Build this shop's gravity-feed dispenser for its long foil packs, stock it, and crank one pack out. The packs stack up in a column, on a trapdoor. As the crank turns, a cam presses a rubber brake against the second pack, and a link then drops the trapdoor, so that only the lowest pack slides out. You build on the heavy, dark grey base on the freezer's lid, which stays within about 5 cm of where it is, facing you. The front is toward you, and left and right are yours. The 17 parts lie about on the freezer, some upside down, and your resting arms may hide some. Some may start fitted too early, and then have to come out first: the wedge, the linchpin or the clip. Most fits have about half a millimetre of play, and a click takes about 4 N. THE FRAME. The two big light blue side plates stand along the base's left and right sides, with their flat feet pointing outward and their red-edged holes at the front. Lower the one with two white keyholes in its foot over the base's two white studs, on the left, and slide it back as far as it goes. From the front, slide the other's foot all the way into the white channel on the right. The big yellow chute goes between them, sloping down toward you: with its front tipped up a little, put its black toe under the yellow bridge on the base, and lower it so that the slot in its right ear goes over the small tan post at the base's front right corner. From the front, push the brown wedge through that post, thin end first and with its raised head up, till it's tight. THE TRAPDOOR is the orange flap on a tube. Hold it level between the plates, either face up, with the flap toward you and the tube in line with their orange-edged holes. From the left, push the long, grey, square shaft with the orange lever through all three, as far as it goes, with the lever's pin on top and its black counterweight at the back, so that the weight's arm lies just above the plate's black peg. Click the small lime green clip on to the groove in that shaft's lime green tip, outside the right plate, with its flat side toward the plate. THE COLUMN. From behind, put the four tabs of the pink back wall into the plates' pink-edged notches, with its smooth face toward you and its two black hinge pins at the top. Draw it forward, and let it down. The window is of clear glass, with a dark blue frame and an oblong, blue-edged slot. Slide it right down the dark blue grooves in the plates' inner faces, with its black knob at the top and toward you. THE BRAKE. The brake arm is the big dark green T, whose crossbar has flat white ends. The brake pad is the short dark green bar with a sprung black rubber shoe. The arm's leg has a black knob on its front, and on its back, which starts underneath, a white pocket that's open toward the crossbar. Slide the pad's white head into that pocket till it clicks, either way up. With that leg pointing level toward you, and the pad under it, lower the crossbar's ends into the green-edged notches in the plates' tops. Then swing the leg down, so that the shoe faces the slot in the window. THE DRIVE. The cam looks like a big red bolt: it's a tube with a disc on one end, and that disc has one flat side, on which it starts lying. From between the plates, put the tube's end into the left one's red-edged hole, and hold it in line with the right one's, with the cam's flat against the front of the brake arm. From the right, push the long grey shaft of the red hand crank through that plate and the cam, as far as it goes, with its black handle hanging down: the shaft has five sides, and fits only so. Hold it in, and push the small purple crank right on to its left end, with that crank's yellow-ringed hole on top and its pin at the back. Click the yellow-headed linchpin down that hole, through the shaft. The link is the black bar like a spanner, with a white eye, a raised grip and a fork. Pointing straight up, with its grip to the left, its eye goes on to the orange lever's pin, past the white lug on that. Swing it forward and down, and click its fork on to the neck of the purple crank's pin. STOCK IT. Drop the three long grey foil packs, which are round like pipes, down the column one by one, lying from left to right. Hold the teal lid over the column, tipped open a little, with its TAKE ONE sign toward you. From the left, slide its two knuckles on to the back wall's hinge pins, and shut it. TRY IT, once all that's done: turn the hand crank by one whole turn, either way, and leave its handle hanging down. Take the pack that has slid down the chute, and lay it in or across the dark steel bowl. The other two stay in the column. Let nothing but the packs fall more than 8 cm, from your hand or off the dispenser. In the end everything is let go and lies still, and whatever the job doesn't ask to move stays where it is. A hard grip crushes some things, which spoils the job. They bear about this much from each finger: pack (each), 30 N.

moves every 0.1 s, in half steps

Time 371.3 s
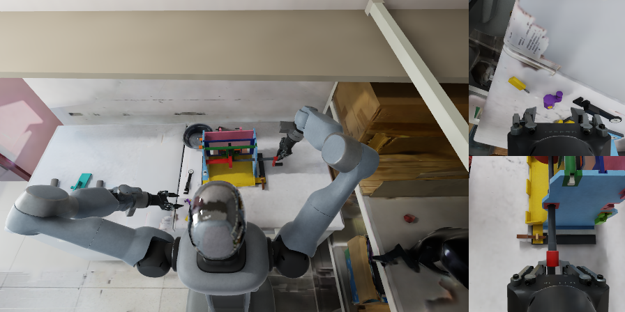C556 R550755416474597500496499600023e577636338 L431784374566569528452510587062e365654309

R472498500
R472498500
R472498500
R476498501
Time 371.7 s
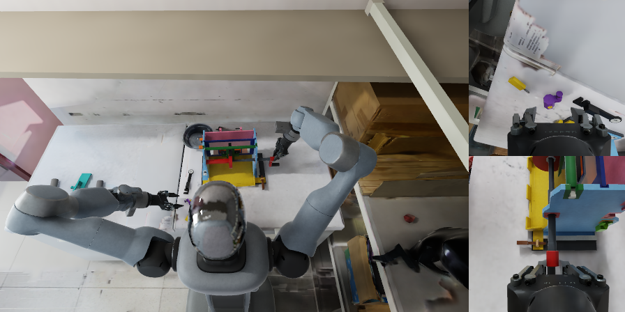C556 R545755416474596500496499600023e575636338 L431784374566569528452510587062e365654309

R476500501
R476498501
R476498501e502502502
R476500501e502502502
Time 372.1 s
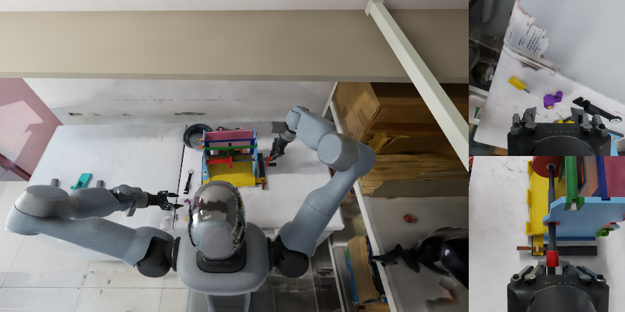C556 R541755415474596500496499600022e574636339 L431784374566569528452510587062e365654309

R478500501
R478500501
R474500501
R476500501
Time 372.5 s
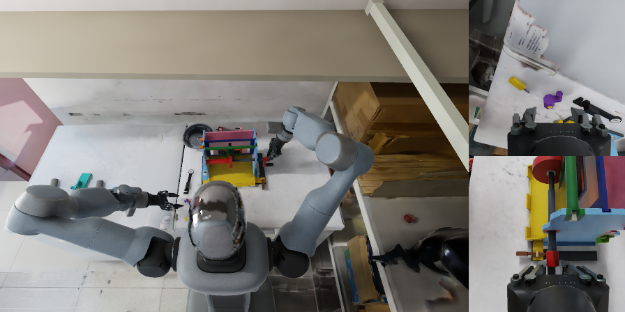C556 R538755415474596500496498600022e573635339 L431784374566569528452510587062e365654309

R478500501
R478500501
R476500501
R476500501
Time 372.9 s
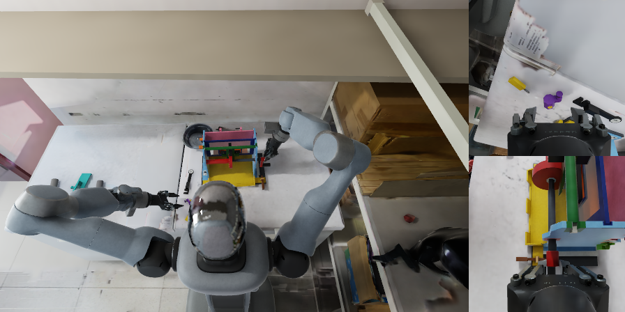C556 R534754415474596500496499600022e572635339 L431784374566569528452510587062e365654309

R478500501
R482500500
R484500500
R484500502e506504503
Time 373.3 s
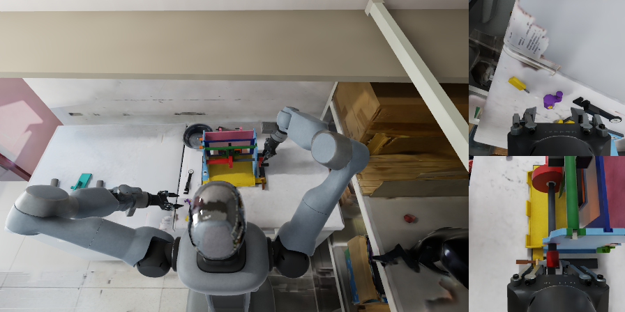C556 R532754415474597500496499600022e570635340 L431784374566569528452510587062e365654309

R482500502e508506503
R484502502
R490502501
R490502501
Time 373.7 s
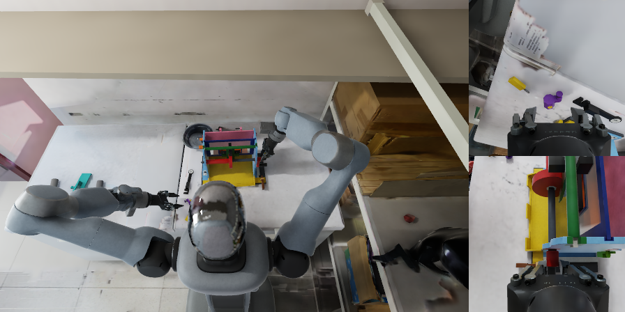C556 R530754415474596500496498600022e571635340 L431784374566569528452510587062e365654309

R490502501
R492502501
R494502501
R494502501
R496502501
R496502501
R496502501
R496502501
R496502501
R498500502 L508512501511498491500
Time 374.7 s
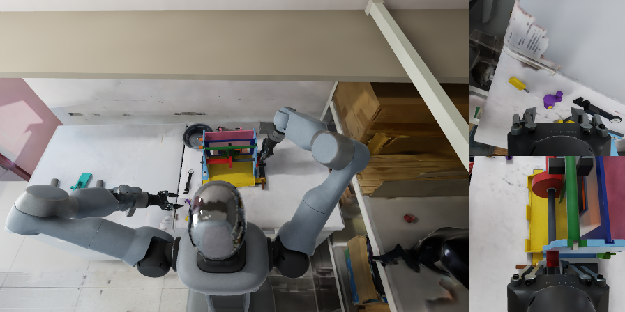C556 R529754415473596500496498600022e571635340 L432784374567568530453509588062e364656308

R502498500 L518526504520498482500
L518536498521498478500
L514534504523498479500e446606465
L517532510512498487500e458592462
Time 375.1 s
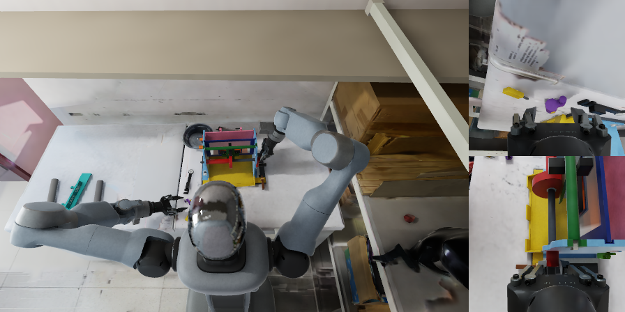C556 R529754415473596501496498600022e571635340 L436791374576553539453503588062e355673304

L524524519
L516506518
L509504507
L509506507
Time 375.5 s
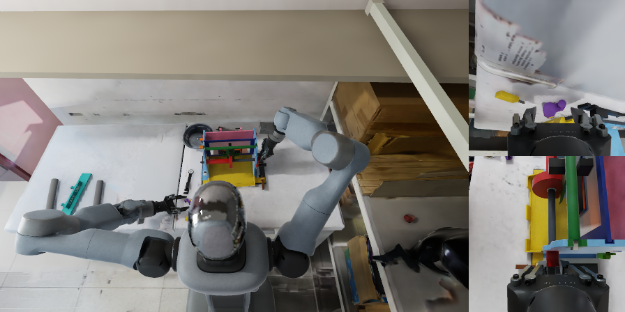C556 R529754415473596501496498600022e571635340 L439793377576552539453502588062e352681302

L508504503
hold
L500500500500500502460
L500500500500500502460
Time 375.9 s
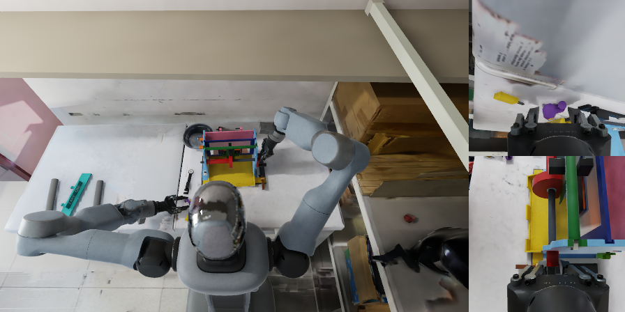C556 R529754415473596501496498600022e571635340 L440793377576552540453502588046e351682301

L500498500500500500460e499504492
L500498500500500500462e499504492
L500500500500500500462
L500500500500500500462
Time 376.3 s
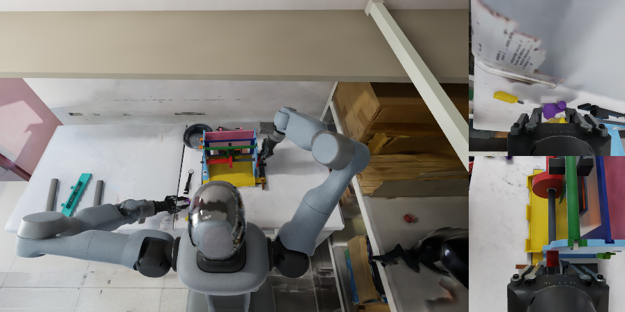C556 R529754415473596501496498600022e571635340 L440793377576552540453502588040e351682301

L500496500
L500492498
L500484500
L500478500
L502478500
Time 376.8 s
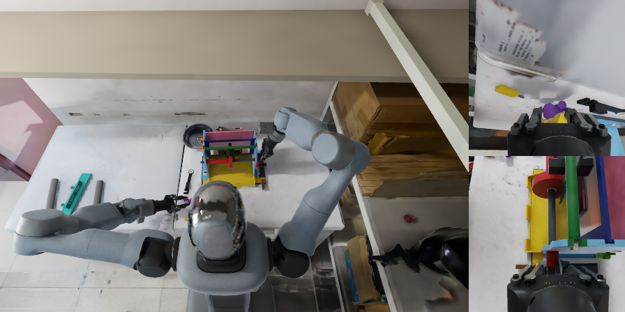C556 R529754415473596501496498600022e571635340 L440790377575552540452502588040e352678301

L502488500
L502490500
L500486500
L500484500e502492486
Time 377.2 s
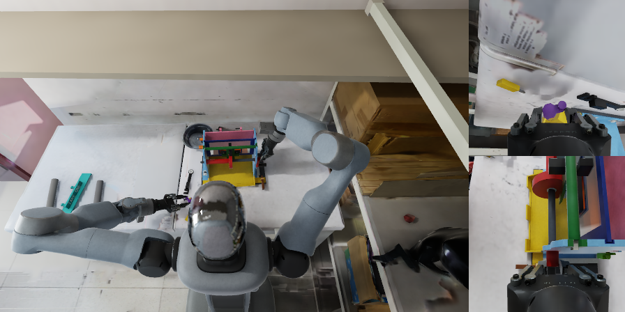C556 R529754415473596501496498600022e571635340 L440788377575552540452502588040e353676301

L500486500e500496484
L502486500
L502492500
L500496500
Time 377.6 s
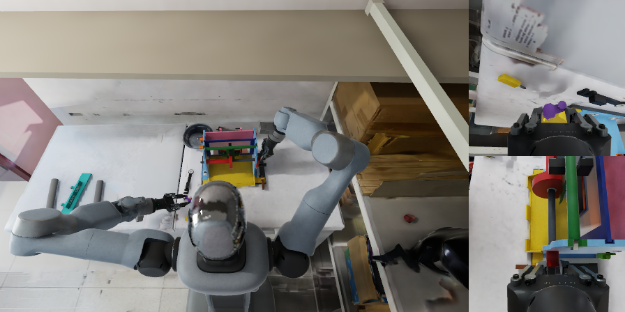C556 R529754415473596501496498600022e571635340 L440786377575552540453502588040e353675300

hold
hold
L494486517502504500490
L488476535504506501490
L476460563510510503490
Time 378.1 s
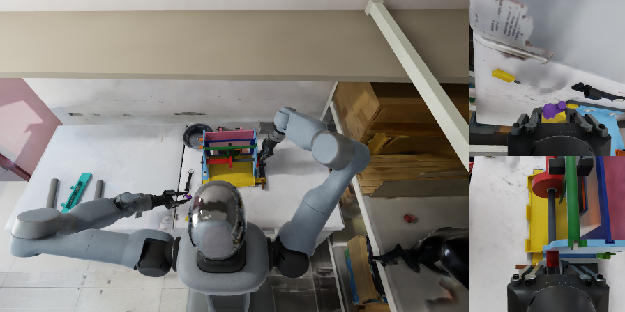C556 R529754415473596501496498600022e571635340 L439783381577552537457501590040e353676300

L472448575512514502490
L471440587514514502490
L471442587512514503490
L482442582514516504490
